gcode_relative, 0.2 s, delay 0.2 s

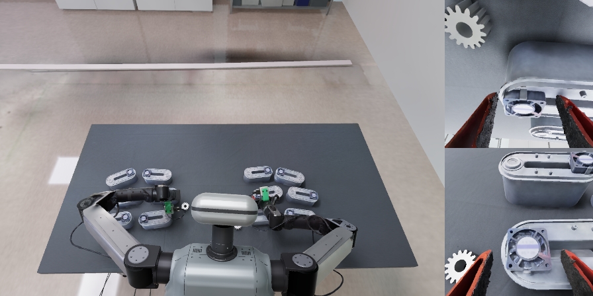R 417 -186 77, 76 21 -61, 25 -97 -2, 59. L 398 268 80, 39 1 -92, -10 99 -3, 58. Camera -129 7 1303, 57 1 -82, 5 -100 2

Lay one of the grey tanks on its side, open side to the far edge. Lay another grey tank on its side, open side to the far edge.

T1 G91 G1 X0.0 Y0.0 Z0.0 A0.0 B0.0 C0.0 S16.6
T2 G91 G1 X0.0 Y0.0 Z0.0 A0.0 B0.0 C0.0 S16.5
